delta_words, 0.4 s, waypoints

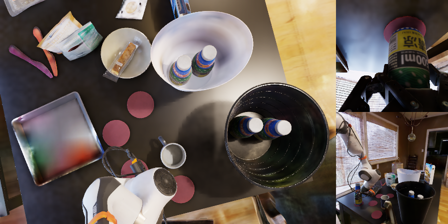R -165 1070 -218, -55 77 -34, 52 -1 -86, 67. Camera 1153, 3 100 8, 100 -3 0

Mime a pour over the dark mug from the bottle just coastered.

R right 1 down 1 away 1 tipaway 0 close 40
